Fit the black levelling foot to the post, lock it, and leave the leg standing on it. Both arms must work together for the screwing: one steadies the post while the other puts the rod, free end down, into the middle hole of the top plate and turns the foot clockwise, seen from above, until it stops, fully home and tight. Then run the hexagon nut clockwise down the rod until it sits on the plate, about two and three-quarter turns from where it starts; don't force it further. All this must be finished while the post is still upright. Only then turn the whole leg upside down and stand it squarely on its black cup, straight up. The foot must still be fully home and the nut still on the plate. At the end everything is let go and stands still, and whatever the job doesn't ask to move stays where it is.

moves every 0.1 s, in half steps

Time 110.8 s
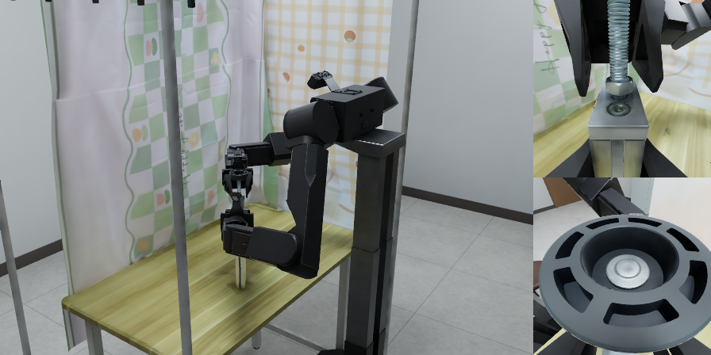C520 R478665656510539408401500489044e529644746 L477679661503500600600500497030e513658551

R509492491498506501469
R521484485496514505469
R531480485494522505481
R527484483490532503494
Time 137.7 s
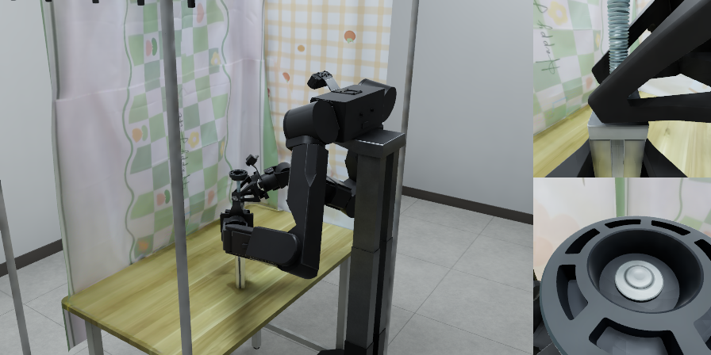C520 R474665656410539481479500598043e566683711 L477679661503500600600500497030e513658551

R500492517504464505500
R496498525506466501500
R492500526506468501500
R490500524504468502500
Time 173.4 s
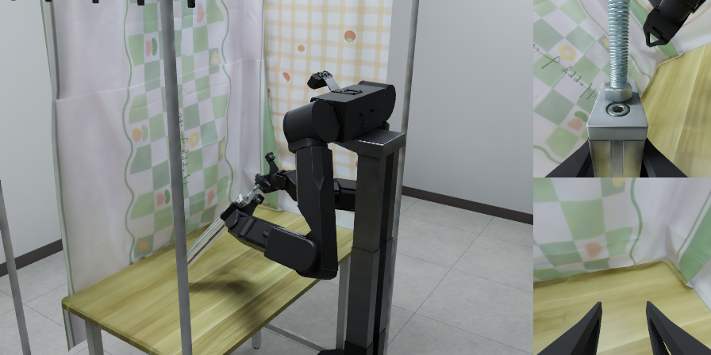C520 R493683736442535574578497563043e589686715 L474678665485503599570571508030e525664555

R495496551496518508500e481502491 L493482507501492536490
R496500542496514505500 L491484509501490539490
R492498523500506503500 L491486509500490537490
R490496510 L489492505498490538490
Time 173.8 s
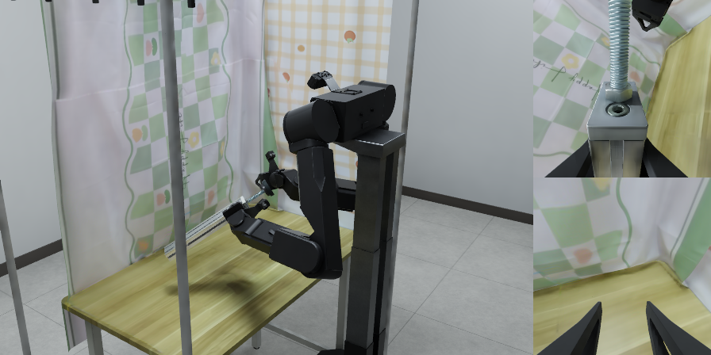C520 R494683741446534577582499558043e588686714 L473679666479503598548587508030e528666557

R491498509 L488496504497490540490
R491496509 L489500505495488538490
R491496509 L486500505494488536490
R493496507 L487498507494490536490
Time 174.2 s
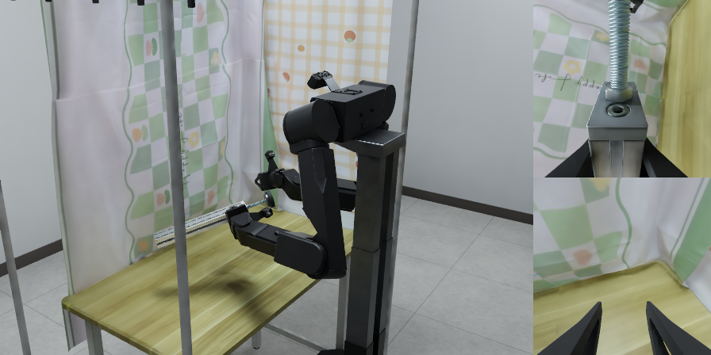C520 R493683742446534577582500558043e588686714 L472682667473503596526597504030e530668559

R495498504 L486498505495490538490
L485496506495490538490
L483498507493488537490
L481496509494490539490
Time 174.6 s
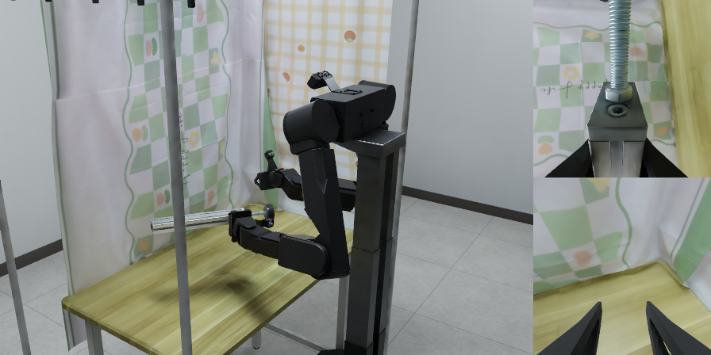C520 R493682742446534577582500557043e587686714 L471687668466505594497600494030e532670562

L480490510494490539490
L477490512492490540490
L477488512495490541490
L478488514494490539490
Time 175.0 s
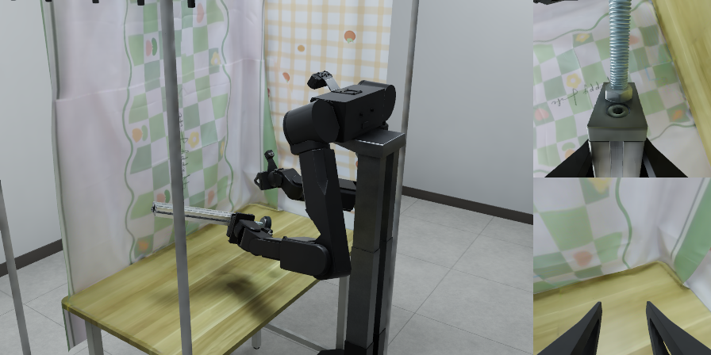C520 R493682742446534577582500557043e587686714 L469690669459505591471594482030e534672565

L477492512491490539490
L479490512491490539490
L478488514491490539490
L479488515491490539490
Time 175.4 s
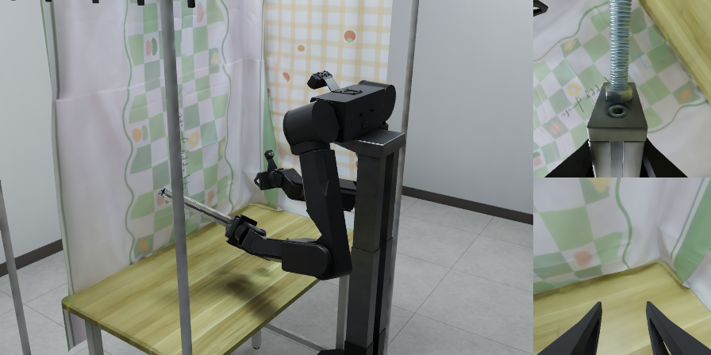C520 R493682742446534577582500557043e587686714 L468694670453505588450580468030e534673567

L479488515491492539490
L479484515491494539490e471506508
L477482516489494540490e460502502
L477484516487496539490
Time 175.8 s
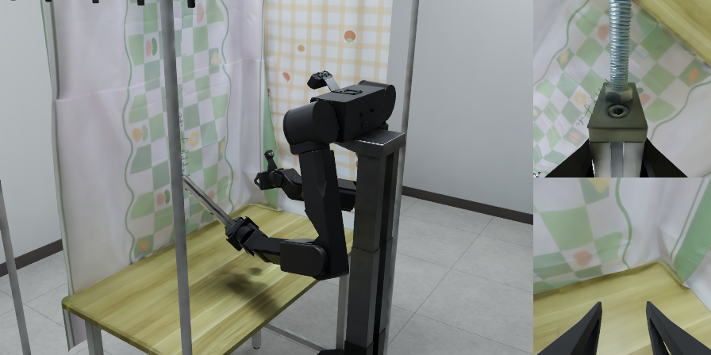C520 R493682742446534577582500557043e587686714 L467696673448503585436564458030e533674569

L473488510485496541490
L473496510484492539490e322454466
L485500516476504542490
L489496523483500537490
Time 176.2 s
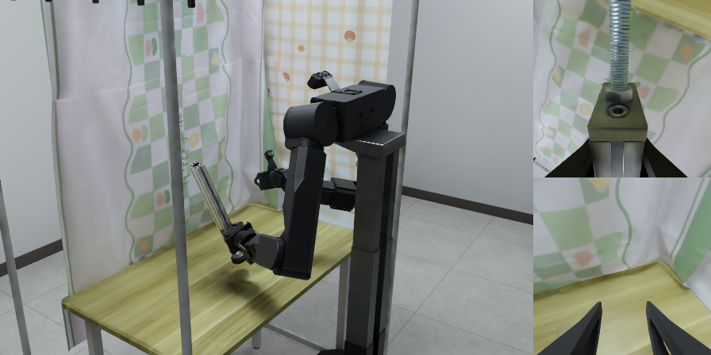C520 R493682742446534577582500557043e587686714 L464700672442503581425538445030e507668564

L490494524486496532490
L489490515489500523490
L481490509492498520490e438482523
L475488506490494524490e438484527
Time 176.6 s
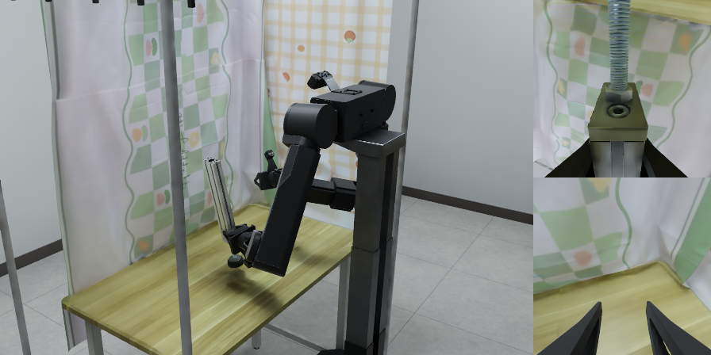C520 R493682742446534577582500557043e587686714 L465703675438503579423518439030e493666570

L474490512489498525490
L480486510494498519490
L479488505493496517490
L480490502492494520490e460490529
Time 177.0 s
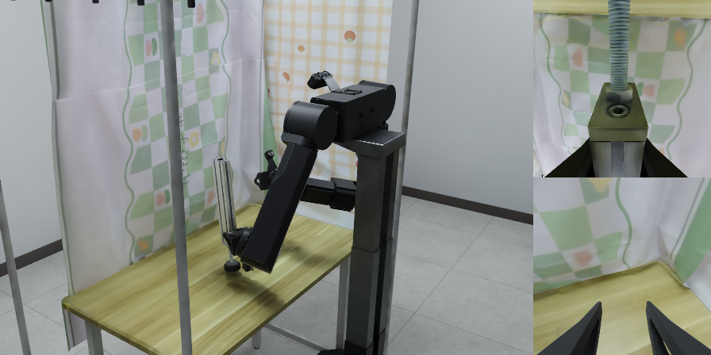C520 R493682742446534577582500557043e587686714 L466706675436504577423505436030e486665575

L480484507497498517490
L477482506501500509490
L474478502505498506490
L473478500505498506490
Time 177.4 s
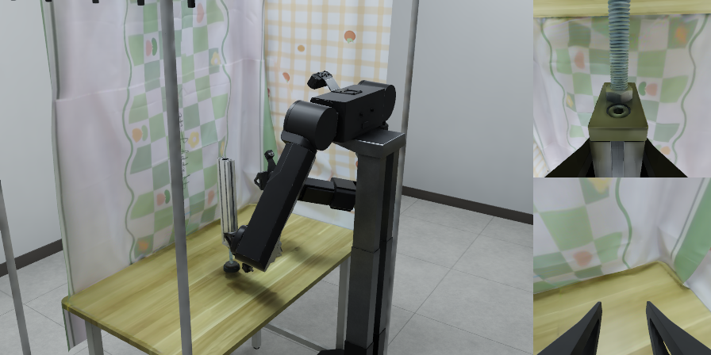C520 R493682742446534577582500557043e587686714 L466707676437503577423501437030e484665577

L474478502504498505490
L473478500502496506490
L477480502504498505490
L486482505
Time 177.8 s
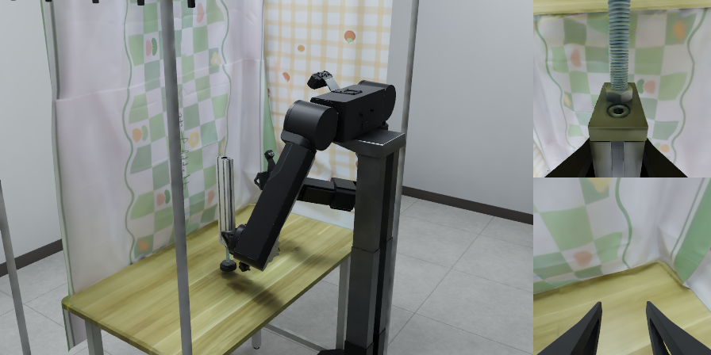C520 R493682742446534577582500557043e587686714 L464705676436502577423500436030e483664577

L492488503
L496494501
L500494503
L501494502
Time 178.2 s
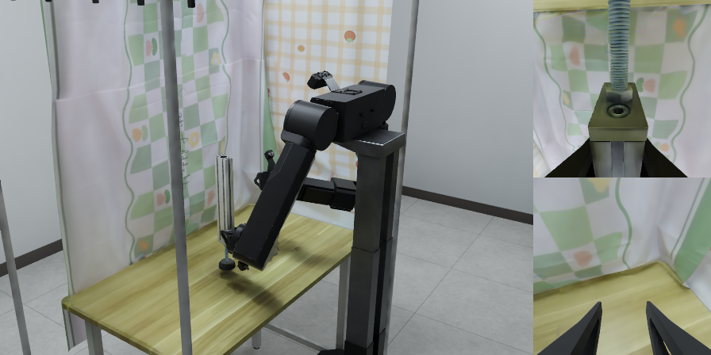C520 R493682742446534577582500557043e587686714 L463704676436501577423500436030e482664577

L500496500
hold
hold
hold
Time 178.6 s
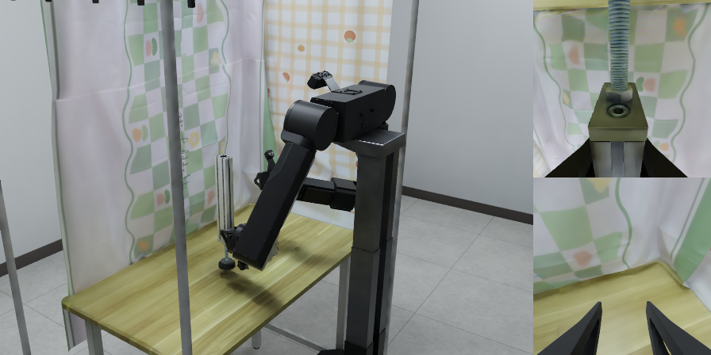C520 R493682742446534577582500557043e587686714 L463704676436501577423500436030e482663577

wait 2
L501506502
L501512502
L500522500
L499534498e477498526
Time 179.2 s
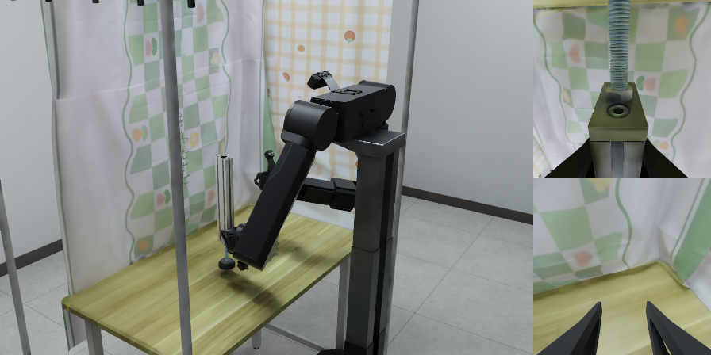C520 R493682742446534577582500557043e587686714 L463704676437499577423501437030e482663577

L497538500e472498533
L506532508495504504490
L508524501
L509532499e485500523
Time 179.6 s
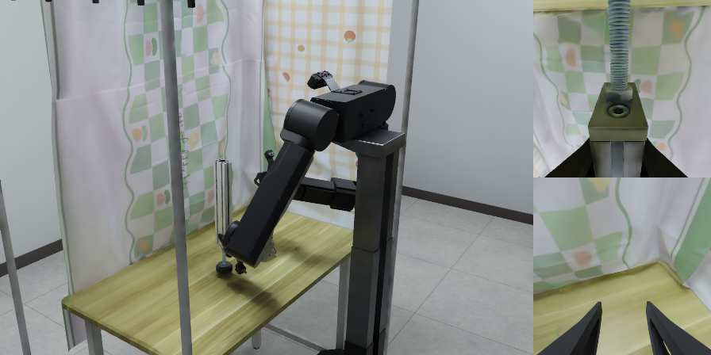C520 R493682742446534577582500557043e587686714 L461707676435499576424500435030e479663581

L512532503e478498531
L513522511496506501490
L506520505
L507526503
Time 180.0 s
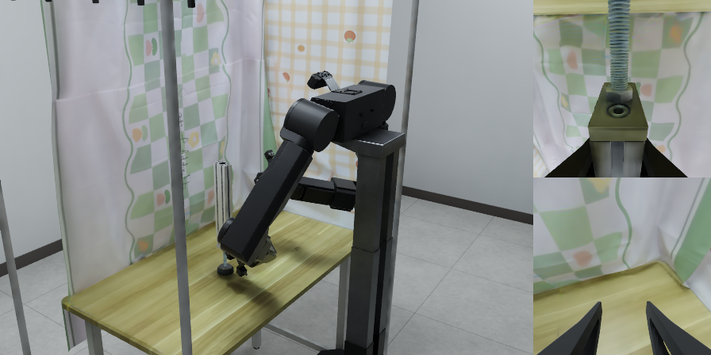C520 R493682742446534577582500557043e587686714 L462710675435499576424500435030e475662584

L508528501e488502524
L511524505e486500528
L511516512497506502490
L507512507
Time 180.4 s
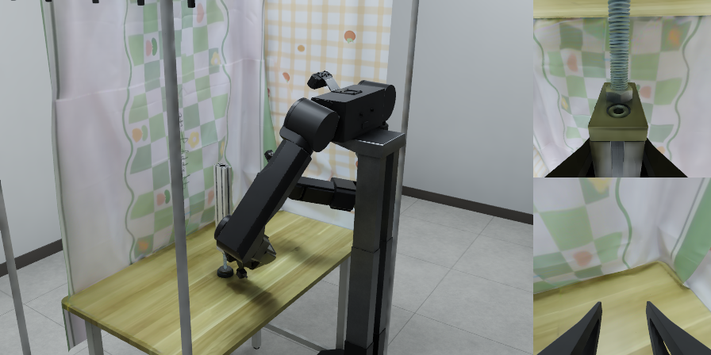C520 R493682742446534577582500557043e587686714 L462711675435500576424500435030e473661587

L508514504
L509514506
L509512506
L508510504
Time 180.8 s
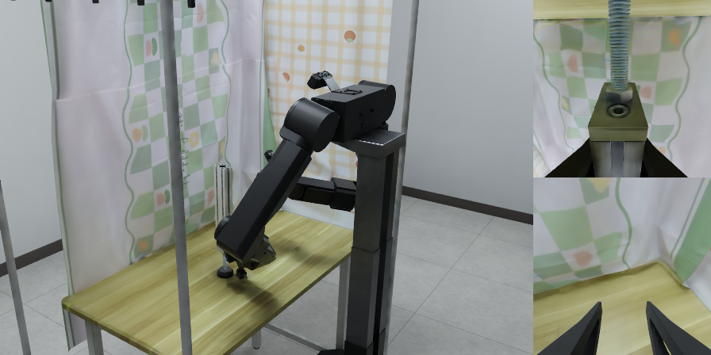C520 R493682742446534577582500557043e587686714 L462712675435500576424500435030e473661587

L507508503
L507508503
L505506504
L506506501
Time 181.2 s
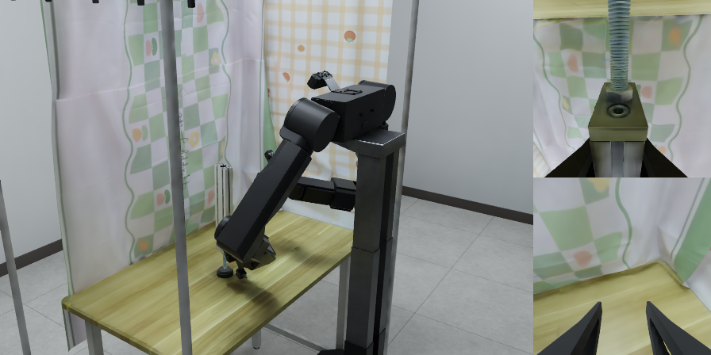C520 R493682742446534577582500557043e587686714 L462712676435499576424499435030e473662588

L506506501
L506506501499500498540
L506506501499500498540
L504506499499500498540
L497506490497500500522
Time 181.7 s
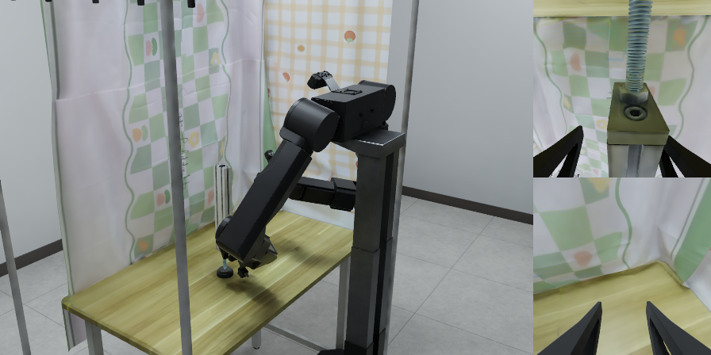C520 R493682742446534577582500557043e587686714 L463712678436499577423501436071e474662588

L495506486497500500507
L495504489
L495506489
L495504489
